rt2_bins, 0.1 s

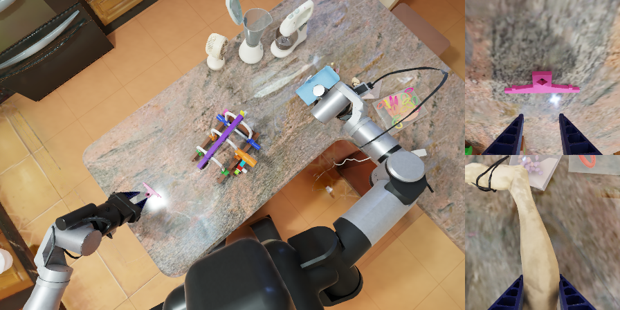R 349 -638 50, 4 -62 -78, -100 -7 0, 31. L 366 221 61, 19 -37 -91, 89 45 0, 36. Camera 223 -84 960, 15 -7 -99, -43 -90 0

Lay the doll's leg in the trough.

0 136 133 135 126 127 125 255 128 128 128 128 128 128 168
